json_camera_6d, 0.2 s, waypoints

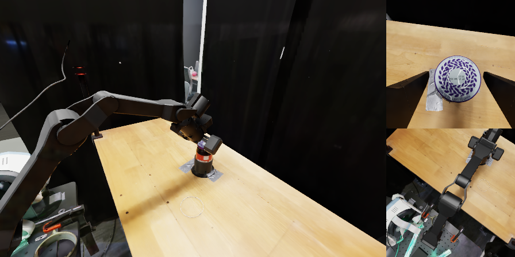R 48 67 649, 42 48 77, 71 35 -61, 86. Camera 485, 4 -89 -46
{"arm": {"position": [0.048, 0.067, 0.649], "rotation": [0.560, -0.805, 0.194, 0.711, 0.348, -0.611], "gripper": 0.086}}

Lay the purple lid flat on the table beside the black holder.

{"arm": {"position": [0.048, 0.066, 0.649], "rotation": [0.635, -0.763, 0.119, 0.598, 0.388, -0.701], "gripper": 0.086}}
